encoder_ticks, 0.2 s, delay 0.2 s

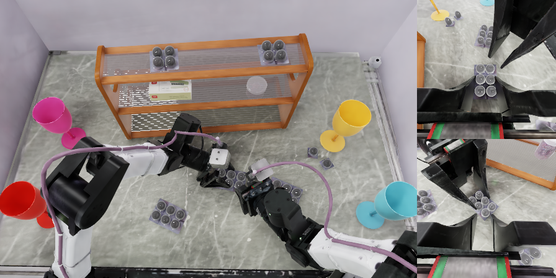R joints 46 80 12 43 11 6, 250 -92 51, 76 50 -41, 54 -84 -2, 36. L joints -34 122 64 9 61 44, 287 -55 30, -21 -91 -35, -97 22 2, 50. Camera -4 -7 852, 44 1 -90, 2 -100 -1
2569,2959,2190,2534,2177,2121,36,1658,3434,2771,2154,2737,2545,50

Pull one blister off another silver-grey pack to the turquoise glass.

2569,2960,2187,2536,2179,2122,35,1658,3434,2771,2154,2737,2545,45
